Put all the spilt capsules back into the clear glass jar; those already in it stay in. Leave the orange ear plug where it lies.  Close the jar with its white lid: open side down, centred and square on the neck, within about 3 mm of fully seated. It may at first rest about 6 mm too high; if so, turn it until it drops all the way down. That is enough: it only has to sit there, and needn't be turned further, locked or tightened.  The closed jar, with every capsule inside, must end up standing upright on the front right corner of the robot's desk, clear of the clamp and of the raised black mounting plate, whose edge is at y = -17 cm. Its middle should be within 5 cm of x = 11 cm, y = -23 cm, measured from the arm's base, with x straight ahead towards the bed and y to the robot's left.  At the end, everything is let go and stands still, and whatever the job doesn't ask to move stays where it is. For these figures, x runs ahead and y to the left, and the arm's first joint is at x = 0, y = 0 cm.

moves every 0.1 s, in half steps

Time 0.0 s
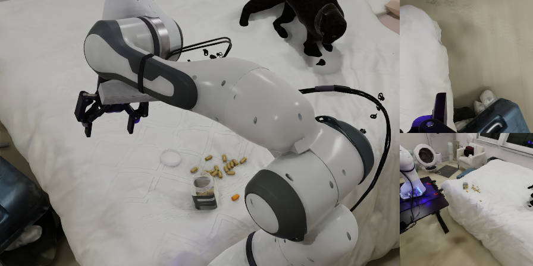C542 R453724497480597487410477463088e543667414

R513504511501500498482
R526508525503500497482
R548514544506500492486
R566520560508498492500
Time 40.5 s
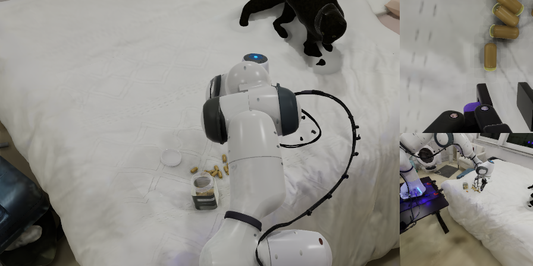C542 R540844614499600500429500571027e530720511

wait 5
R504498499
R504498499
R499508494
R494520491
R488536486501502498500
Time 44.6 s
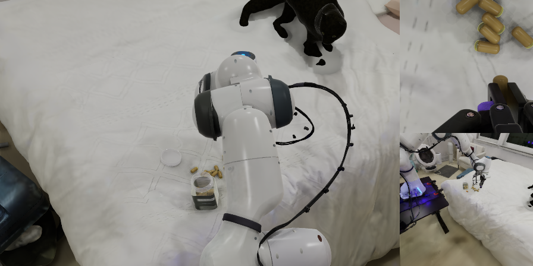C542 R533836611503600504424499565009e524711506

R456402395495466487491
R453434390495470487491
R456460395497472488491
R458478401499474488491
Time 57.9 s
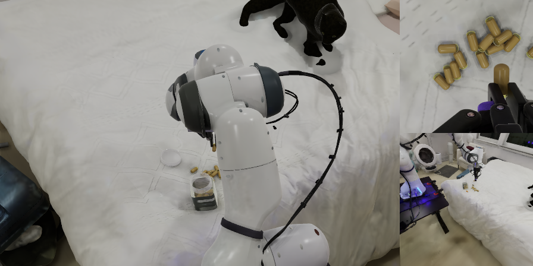C542 R513826596508600506401507510008e517695495

R482490418504516491491
R479488423506518490491
R474488418506520492491
R476486434504516493491
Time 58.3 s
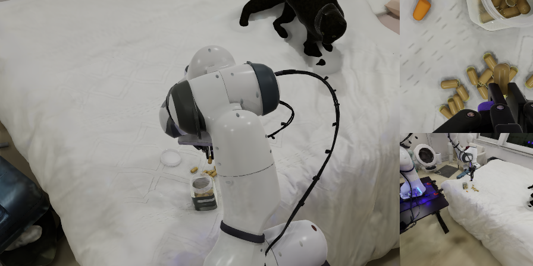C542 R510827584511599506402510518008e513689489

R475484440504514493491
R480484449504512493491
R483484455505512495491
R482486461505510495491
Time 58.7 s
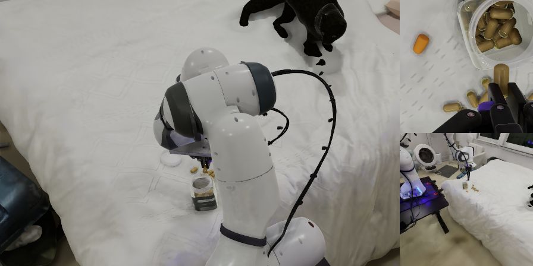C542 R506826575513599507404511524008e511686484

R486486468505508495491
R489486480505506495491
R490486486505506495491
R489486490505506495491
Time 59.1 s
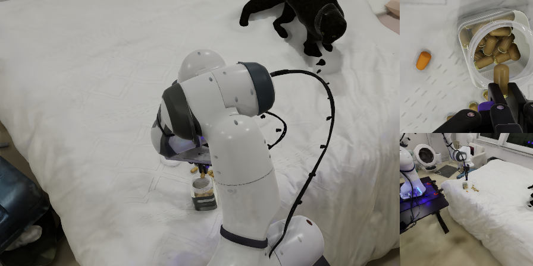C542 R505827571515599507404512527008e510684481

R490486492503506497491
R490486492503504497491
R490486492503504497491
R491486498503504495492
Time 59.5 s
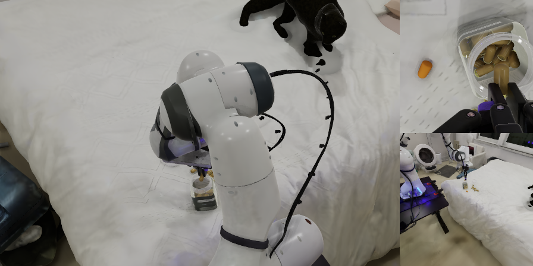C542 R504827568515599507405513529008e510683479

R493486504503502495492
R494486508
R496486511
R496486511
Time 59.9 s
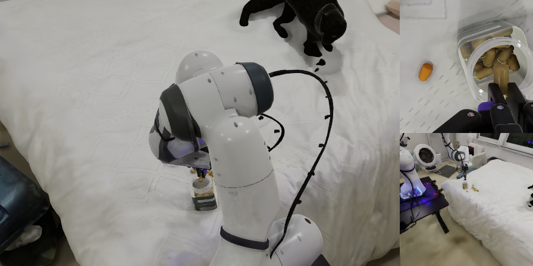C542 R504826567516598507405513529008e509683479

R496486511
R494488510
R496490507
R497496505
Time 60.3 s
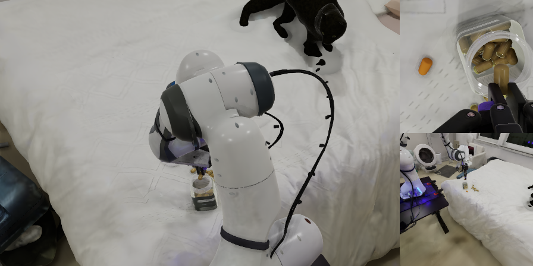C542 R504825568517598509405513530008e510682478

R499498504
hold
hold
hold
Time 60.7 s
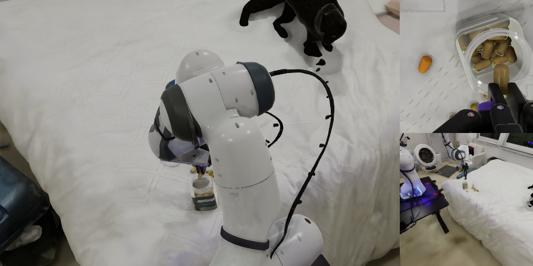C542 R503824568517598509406514530008e510682478

hold
R500504500
R500504500
R498504500
R498512499
R495518497
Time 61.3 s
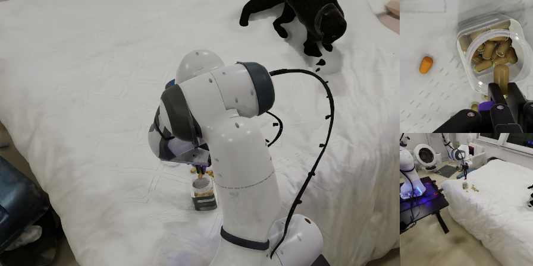C542 R503824568517598508406514530008e510682478

R495522497
R495524497
R496518501
R495514503
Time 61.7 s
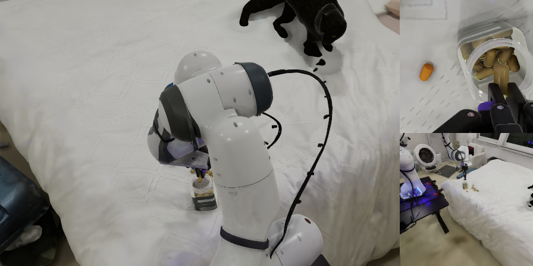C542 R503827566518598507406515529008e509683479

R495508505
R496506507
R495516505
R497526503
R498540500
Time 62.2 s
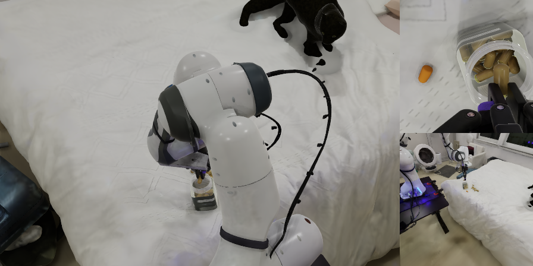C542 R503828566518598507406515529008e508684480

R499550496
R499548496
R499544496
R500528498503502505514
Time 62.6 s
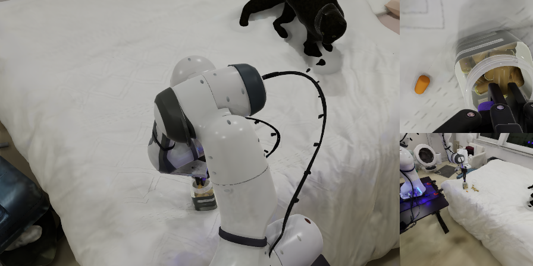C542 R503834565519598507406516529008e506687482

R499516502503502505507
R499508502503502505507
R499504502
R499504502
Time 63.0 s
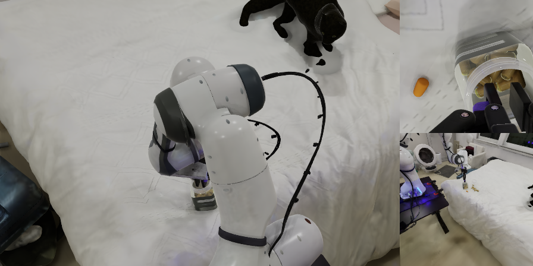C542 R503835566519598508406516529015e506687483

R499504502
hold
R499504496
R499502496
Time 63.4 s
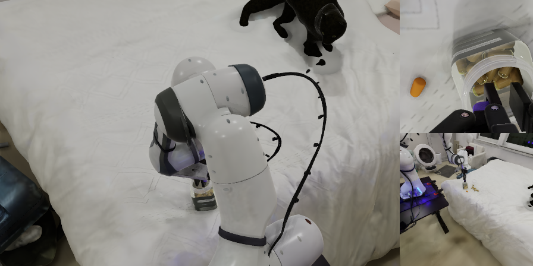C542 R503836566517598509406514531015e507688483

R499500496
hold
R500478500
R501458504
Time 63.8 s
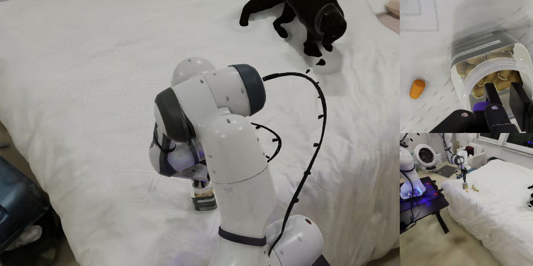C542 R503836566517598509406513531015e507687483

R498422511
R500388516
R501404539496510501506
R503432563495522505506
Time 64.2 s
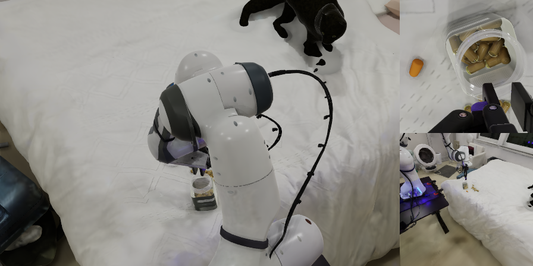C542 R502825570515598510406511533019e509684480

R504466567493526506500
R505502579493528506500
R502528586491530506500
R497542589492532508500
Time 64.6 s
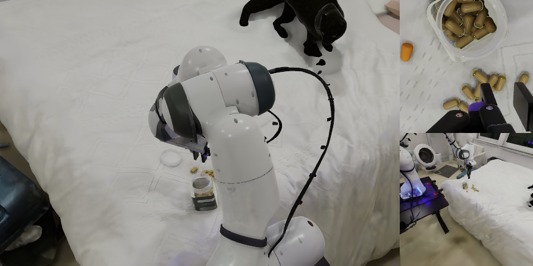C542 R503823580510599507411506546021e511687484

R495556592492534508500
R493566590492536508500
R491568584492536508500
R489566575494534508500
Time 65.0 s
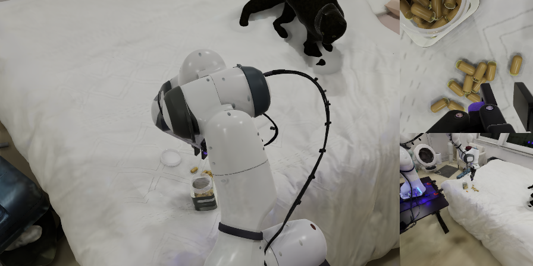C542 R503831591505600504420502560021e510697494

R490560562493528506500
R490552552493524504500
R489542542493520504500
R490532535495518503500
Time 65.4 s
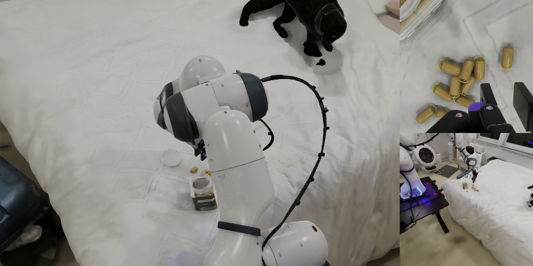C542 R503838597502600502426500567021e510705500

R490522527494514501500
R491518523494512501500
R490516519494512501500
R492516518494512501500
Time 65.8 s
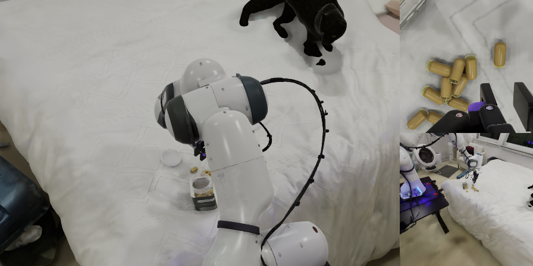C542 R502842601500600502430499571021e510709502

R494516516494512501500
R494516516494512499500
R493512512494508499500
R492508510496506499500
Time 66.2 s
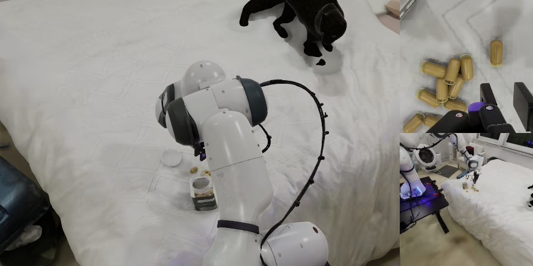C542 R502843602499600502432498573021e511711504

R493504506496506499500
R493502504496504499500
R495500503496504499500
R495500503496504499500
